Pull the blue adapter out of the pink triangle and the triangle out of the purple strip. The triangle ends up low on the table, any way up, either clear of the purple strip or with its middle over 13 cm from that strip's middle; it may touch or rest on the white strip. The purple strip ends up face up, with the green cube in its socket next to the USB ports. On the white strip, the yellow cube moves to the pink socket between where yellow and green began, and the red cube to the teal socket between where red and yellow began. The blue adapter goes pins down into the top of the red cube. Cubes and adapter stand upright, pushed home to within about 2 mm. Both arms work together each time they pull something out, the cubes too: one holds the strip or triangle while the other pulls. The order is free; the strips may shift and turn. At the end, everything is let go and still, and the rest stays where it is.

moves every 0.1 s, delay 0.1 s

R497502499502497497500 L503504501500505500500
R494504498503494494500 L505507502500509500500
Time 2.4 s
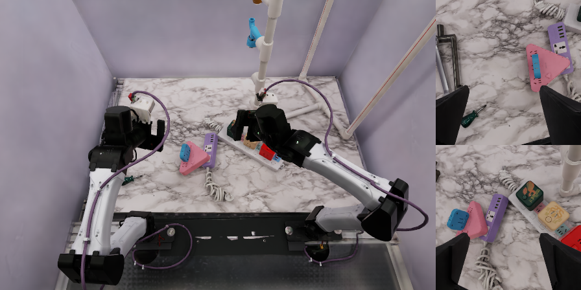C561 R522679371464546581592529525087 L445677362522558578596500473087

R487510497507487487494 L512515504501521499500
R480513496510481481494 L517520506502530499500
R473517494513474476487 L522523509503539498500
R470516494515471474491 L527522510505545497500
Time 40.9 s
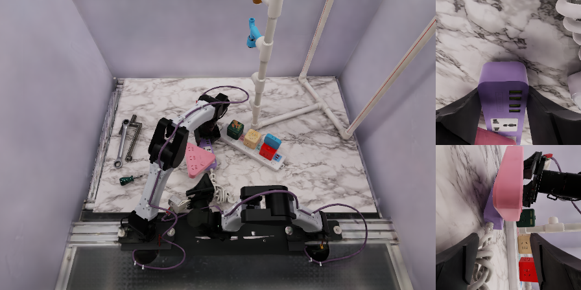C561 R484727345469511595521404518063 L486738389476596514594519527050

R488503542499503494500
R490507538499501492500
R493509524499499492500
R495510515499498493500
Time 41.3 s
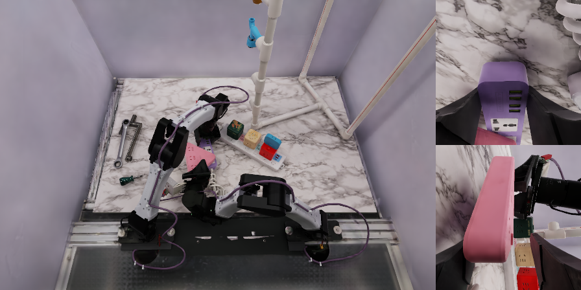C561 R482726359475511596522404517063 L486738389476596514594519527050

R496509505499497494500
R497507501499498495500
R499506500499498495500
R499506499499499496500
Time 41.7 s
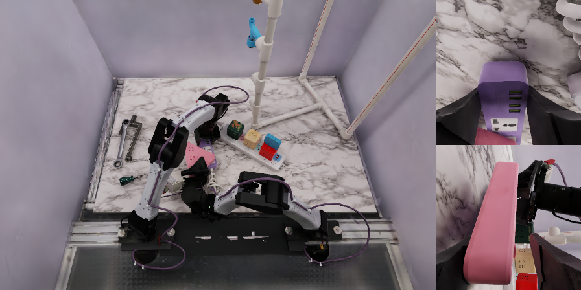C561 R481727360474512596520404518063 L486738389476596514594519527050

R500505500499499496500
R500505500499499496500
R500505500499499497500
R500504500
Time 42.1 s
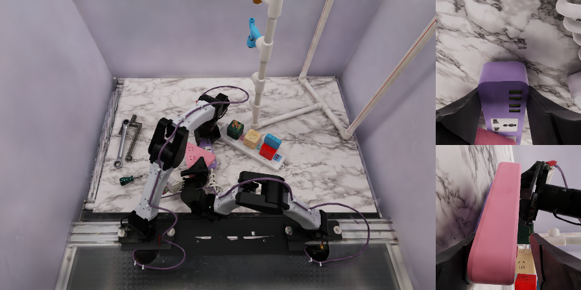C561 R481727360473513595517403519063 L486738389476596514594519527050

R500502500
hold
hold
hold
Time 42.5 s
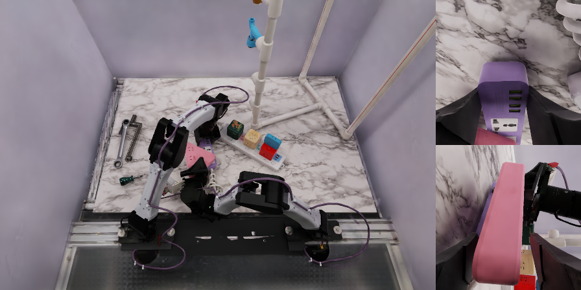C561 R481728360473514595516403519063 L486738389476596514594520527050

hold
R500500500500500500460
R501500500500500501460
R500500500500500501460
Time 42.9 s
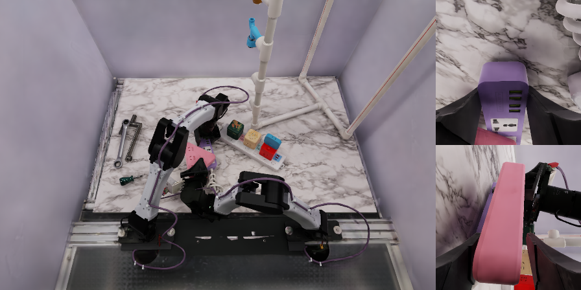C561 R481727360473514595516403518031 L486738389476596514594520527050

R501503499500500500469
R501502499500500500469
R501502499500500500469
R502497501501501501490 L499505498498500500490
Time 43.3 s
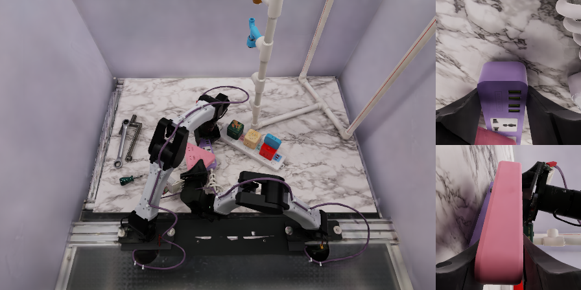C561 R481727360473513595517403518031 L486738389476596514594520527050

R503493502501502501490 L498510496497500501490
R504487503503504502490 L496515494496499502490
R505481503504505502490 L494521491494499503490
R506475504504506503490 L494523490493499503490
R508470504505508503490 L493525489493499503490
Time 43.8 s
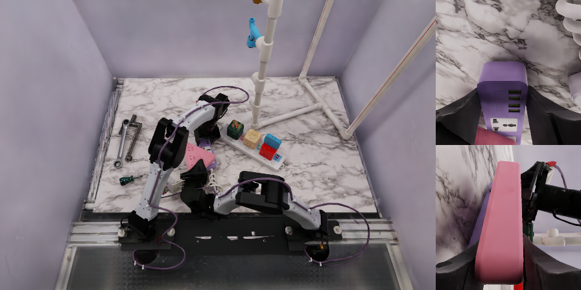C561 R481727360473513595517403518031 L486738389476596514594520527050

R509466505506509504490 L493525489493499503490
R511461506507510505490 L493525489493499503490
R511459506507511505490 L493524489493499503490
R512458506507512506490 L493524489493499503490
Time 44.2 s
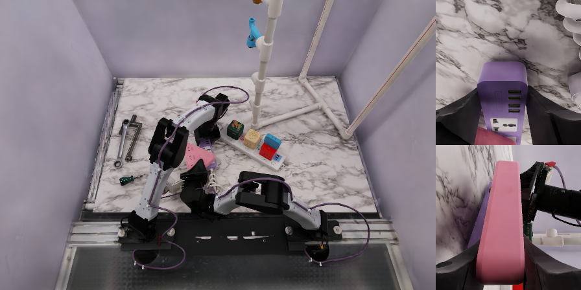C561 R481727360474513596516403517030 L486738389476596514594520527050

R512457506505509506490 L494519491494499503490
R511461505502506505490 L496514493495499502490
R511463505502505505490 L497509495497500501490
R510465504502505505490 L499503498499500500490
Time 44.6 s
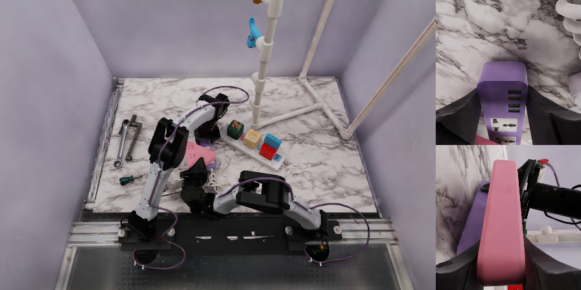C561 R482723361477511597516402515030 L486738389476596514594520527050

R508471502502504505490 L500504499
R507475501502504504490 L499504498
R507476501502504504490 L499504497
R507475501502504505490 L499504498
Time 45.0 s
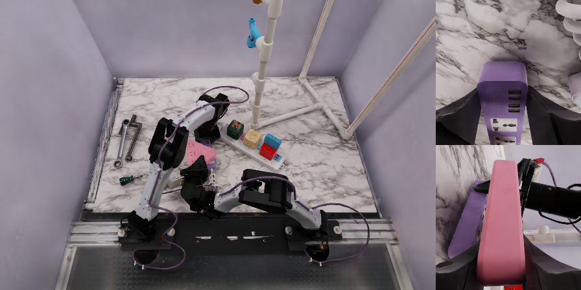C561 R482721362477511597516402515030 L486738389476596514594520527050

R506476501502503505490 L499504497
R505481501501503504490 L499504498
R503490500 L499504497
L499504497
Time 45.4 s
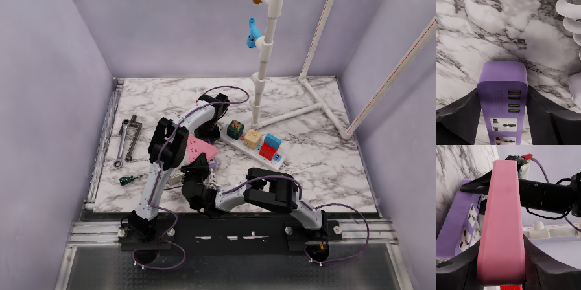C561 R484714362480508598522403512030 L486738389476596514594520526050

R500505500 L499504497
R499505500 L499504497
R498505500 L499504497
R498505500 L499504497
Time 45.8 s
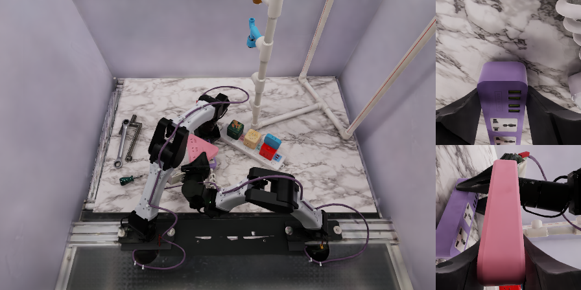C561 R484714362481508598522403512030 L486738389476596514594520526050

R498504500 L499504497
R498504500 L499504497
R498504500 L499504497
R498503500 L499504497
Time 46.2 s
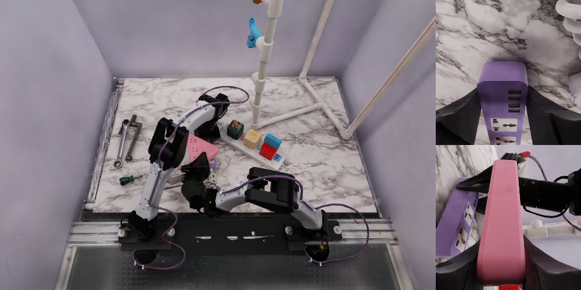C561 R484714362480508598521403512030 L486738389476596514594520526050

R498503500 L499504497
R498503500 L499504497
R498503500 L499504497
R498503500 L499504497
R498503500 L499504497
R499503500 L499504497
L499504497
L499504497
L499504497
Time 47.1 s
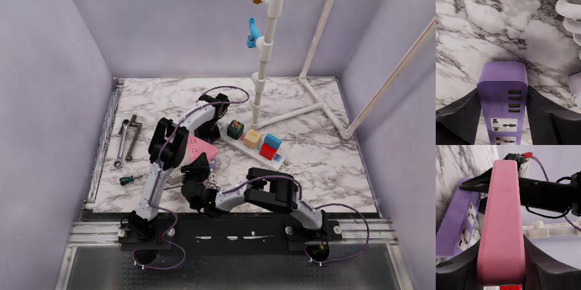C561 R484715362480509598520403513030 L486738389476596514594520526050

L499504497
R505498492501499496490 L499504497
R509498484502499492490 L499504497
R526493476502500486490 L499503497
R542485470502501483490 L499502497499500499490
R560469477501503487490 L499494498501500496490
R571451490500507494490 L500487498502500493490
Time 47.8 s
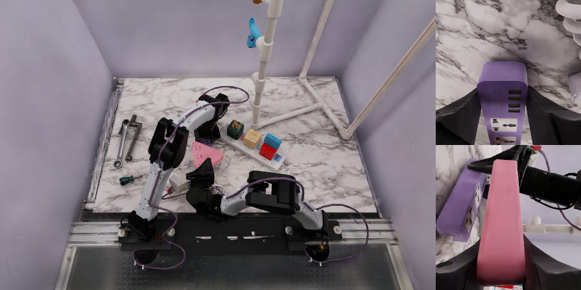C561 R493718355479513597503401514030 L486738389476596514594520526050

R580443504499510499490 L502480496503504490490
R584448511497511500490 L504473496503507487490
R589458515495512499490 L509470490501517487490
R589466515494511496490 L517468486499525486490
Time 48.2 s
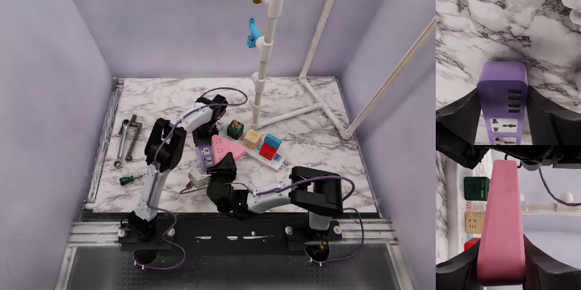C561 R516700358487514598508401515030 L483738387478596516596518521050

R586471513493509495490 L526466484498534485490
R585475511492508494490 L531465482497539484490
R585485511491507493490 L536464480497543484490
R585494511490506493490 L539464478497545484490
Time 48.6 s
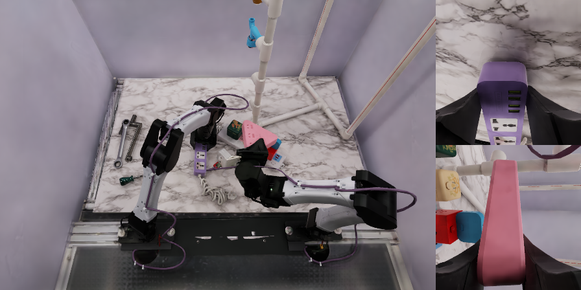C561 R542687363498518598513403518030 L484737380486598513598516490050

R586508511489506492490 L537466476497546485490
R584517511488505492490 L535468475497546485490
R582522512488503492490 L534470474498546486490
R578523512488502493490 L534471474499546487490
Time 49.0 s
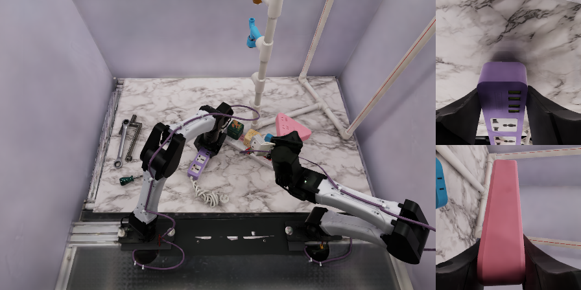C561 R573687368511525596517404523030 L489735374494599511587511452050

R571527513488500494490 L536474471498549487490
R564530515488499496490 L537477469498548488490
R553545516488498497490 L534477471499547487490
R545555518489498498490 L533476474500546487490
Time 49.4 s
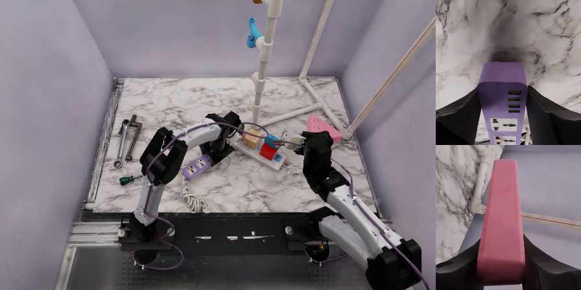C561 R601695370525536590519407532030 L493736364498600506558506419050

R538563520491498499490 L533478475500545486490
R536561523495499500490 L534482475499545486490
R534548524501500500490 L532489478499539485490
R533535524505501499490 L529493482499532484490
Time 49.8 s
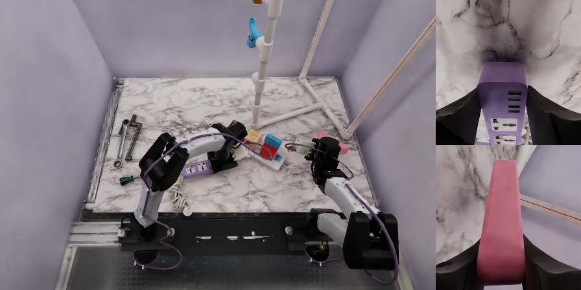C561 R615723371529556578524417551030 L497737356501600502521502402050

R521517523510499497490 L526494490500520482490
R512505521512498496490 L524494496501511480490
R502506512508497496490 L524494498500505480490
R498509505505497497490 L524496499499502481490
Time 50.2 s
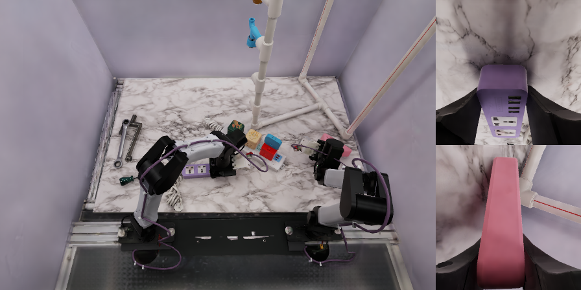C561 R622730377532551580525414545030 L497739354506600504507504400050

R497509501503497498490 L524496498498502483490
R497510498501497498490 L525496498497502484490
R497509496499497498490 L525495498497502485516
R496508495498497499490 L525494498496502485516
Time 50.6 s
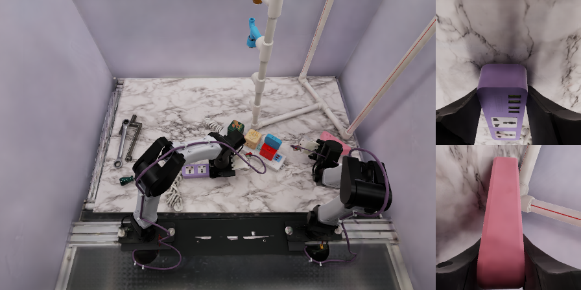C561 R623731378533547582524412541030 L497739354508600505507505400050

R496507494497497499490 L525493498496502485515
R496507494497497499490 L523489498496502486500
R495507494497497499490 L522489497496501486500
R495508495497497499490 L522489497496501487500
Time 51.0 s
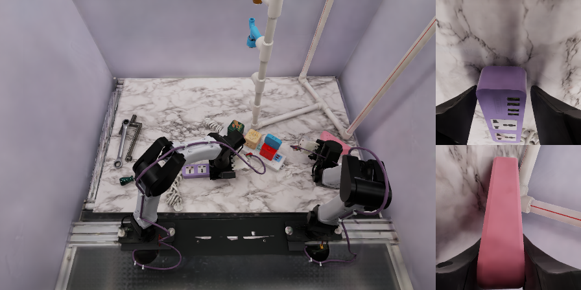C561 R623731378532547582524412541030 L497740354510599505505504400064

R496507495497497499490 L522489497496501487500
R497507495497498500490 L522489497496501487500
R498507496497499500490 L522489497496501487500
R497507497497499501490 L522489497496500487500
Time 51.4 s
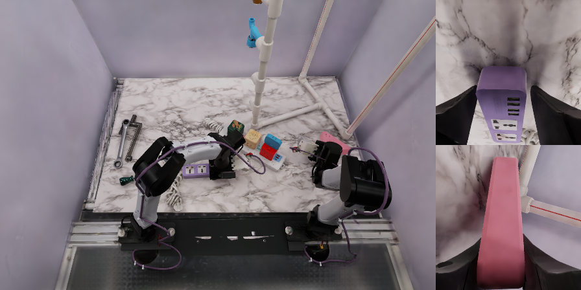C561 R622731378532546583522411541030 L497740354510599505505504400064

R498507497497500501490 L522489497496500487500
R499507497497500501490 L522489497496500487500
R499507497 L522489497496500487500
R499507497 L522489497496500487500
R499507497 L522489497496500487500
R499507497 L522489497496500487500
R499506497 L522489497496500487500
R499506497 L522489497496500487500
R499506497 L522489497496500487500
R499506497 L522489497496500487500
R499506497 L522489497496500487500
R500505497 L522489497496500487500
R500505498 L522489497496500487500
R499505498 L522489497497500487500
R500504498 L522489497497501487500
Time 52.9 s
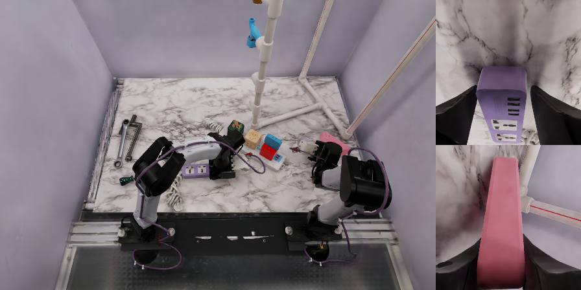C561 R622731378532546583522411541030 L497740354510599504505504400064

R500504498 L522489497497501487500
R500505498498500501522 L522487497497501487500
R500504498498500501522 L522484497497501487500
R499506498498500501540 L522477497497500487500
R503487508507501498527 L522470497497500487500
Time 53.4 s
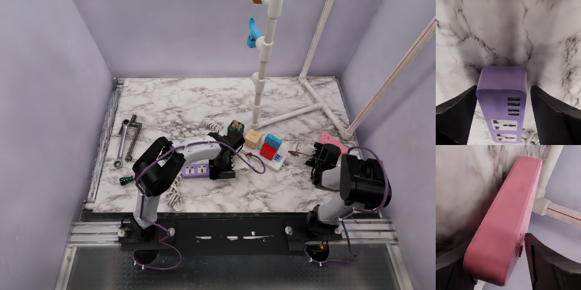C561 R621737375529555578522416550056 L498740354510599504505504400064

R503487508509502499519 L520458499496494485500
R502495504506502500507 L517446501496488483500
R497496491505502501500 L514442504495477478500
R492495479504502501500 L510442505493467475500
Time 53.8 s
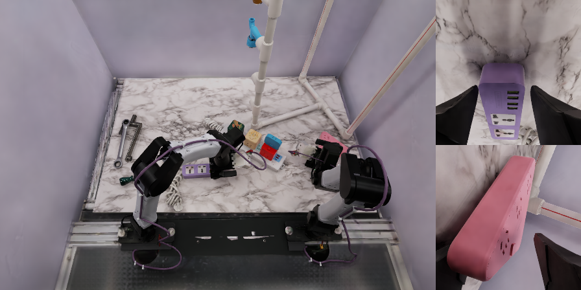C561 R622735376531550581520414546073 L498734355515599503513501401064

R486492466503502501500 L507447504491461473490
R484489461503502502500 L507452503490458472490
R486487464504503502500 L508455501489457472486
R490487470504504502500 L508457499489457471493
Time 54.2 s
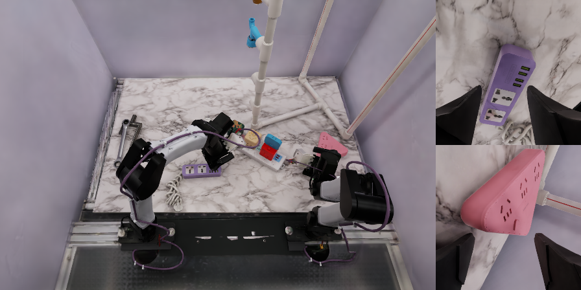C561 R616735364528552581520415548075 L495724358529595508550492414054

R491479486503504503500 L509459502490457471489
R490471497502504505500 L510460504491457470493
R480452507498503510500 L511463508492456470489
R471432515495502514500 L511466511493456469493
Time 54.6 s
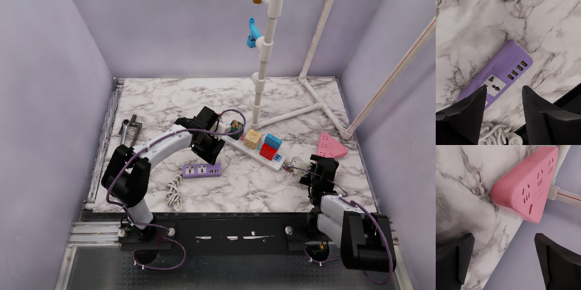C561 R610734358524560577523420555075 L492719359539590516579476443042

R462415519494502518500 L511468515493456469489
R459414514490503521500 L511469517494457469493
R454429508486503522500 L511468520496457469489
R448439507485502523500 L511468520497457469493
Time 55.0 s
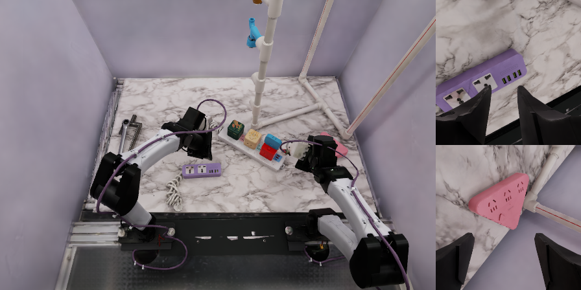C561 R597710364511572568534433566075 L490718362544585528590459484030

R436454510486501524500 L510466522497457470489
R427464514488501525500 L508466525498456471493
R419472519490502526500 L505466527498455471489
R415475524492503527500 L503467526498455472493
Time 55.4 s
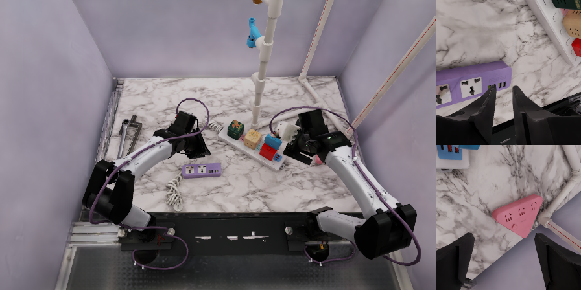C561 R576704365494588547541459581075 L489716366543580542579444524017

R414479533496504525500 L502468526498456473490
R413481541499504524500 L502467527499456473494
R414488550503504520500 L504476527501463476489
R415492558506504518500 L506484526502470479494
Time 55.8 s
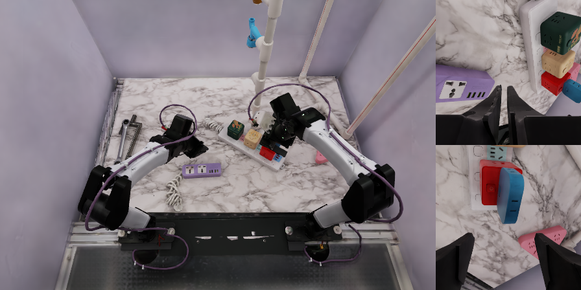C561 R553706370481593531546481586075 L487715371535577554553436556002

R420495561509504516508 L512496525504481484500
R423495564512504515508 L516505526505490487500
R432495561515504514509 L519513525505496490500
R438494558517503514500 L521515523506499491500
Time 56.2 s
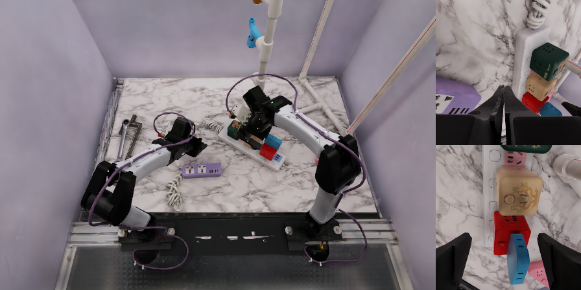C561 R535715380479595524548489587083 L487722377530576558539435566000

R445494552517503513500 L521504521507500491500
R449493551518503512500 L520496519508501491500
R454487548518502512500 L519486515508502491500
R459483544518502512500 L517481511508502491500
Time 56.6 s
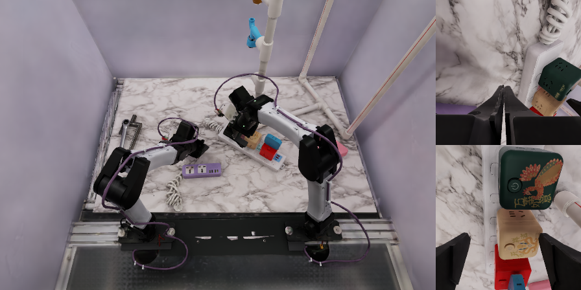C561 R526722386478594524549489586085 L488730380529576559537435566000

R468479538517502512500 L516480508507502492500
R473475534517502511500 L515481506506502492500
R474469533517502511500 L514482504505502493500
R475468532518502511500 L514483504504503493500
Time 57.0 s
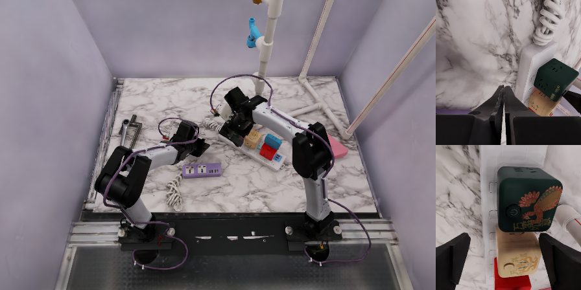C561 R524725388478594524550490586085 L489729382530574561535432565000

R475468532517502511500 L512484503504503494500
R476470531517501511500 L510486502503502495500
R478471529516501510500 L507488502503502496500
R483477525514501509500 L505490501502502497500
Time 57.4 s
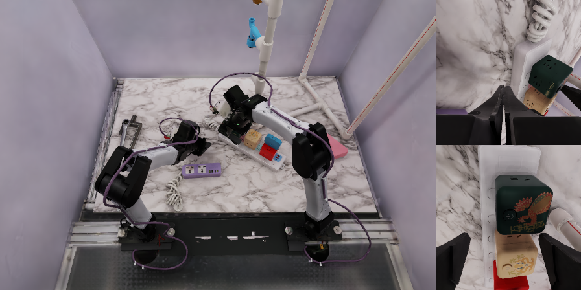C561 R521722391474592529550487585085 L491727382533571562534430563000

R487482519511501507500 L503491501
R492485514508501505500 L501494501
R495487510506501504500 L500496502
R497489507505500503500 L499499502
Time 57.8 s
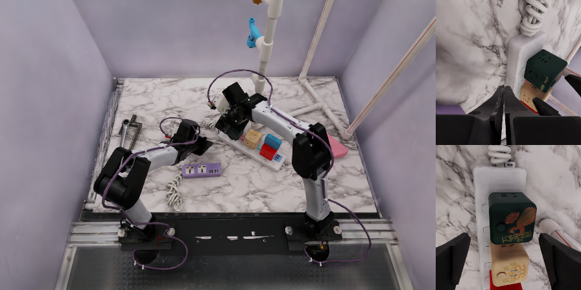C561 R518720395470589535552484584085 L492725382535570562533428562000

R498491504503500502500 L499500502
R500493501 L499500502
R501497499 L499500502
R502500499 L499500502
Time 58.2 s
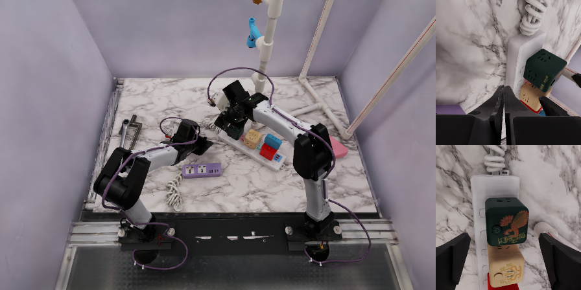C561 R517717396468587539552482583085 L492725382536570562533428561000

R502503499
R502503498
R502503499
R501503498
R501503498
R501503499
R502503499
